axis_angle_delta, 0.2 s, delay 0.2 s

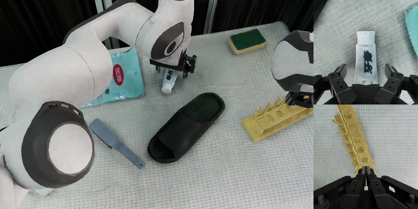R 431 -410 173, 0 0 -100, -100 3 0, 2. L 667 -162 22, 3 -1 -100, 44 90 0, 74. Camera 100 -11 849, 48 -9 -87, -18 -98 0

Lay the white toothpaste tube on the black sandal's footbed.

right position: 0.0 0.0 0.0; gripper: 0.0
left position: 0.3 -0.3 -0.1; rotation: -0.43 -0.90 0.10 0.6; gripper: 7.4
